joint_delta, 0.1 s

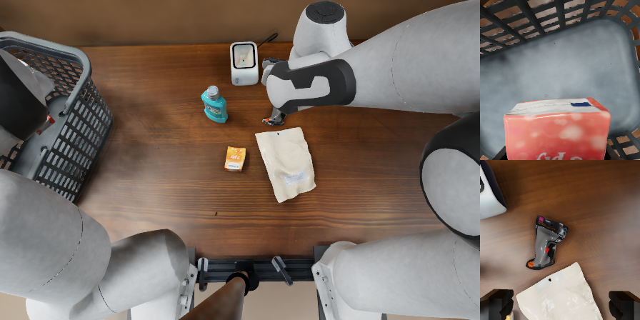R joints 3 3 12 -144 -1 147 76, 444 -124 184, -1 0 -100, -25 -97 0, 78. L joints 19 15 22 -126 -8 128 34, 386 574 182, -16 -15 -98, 83 -55 -6, 44. Camera 23 29 896, 32 1 -95, -2 -100 -1

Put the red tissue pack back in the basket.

R511565499537472530558500 L512544487501465550523490
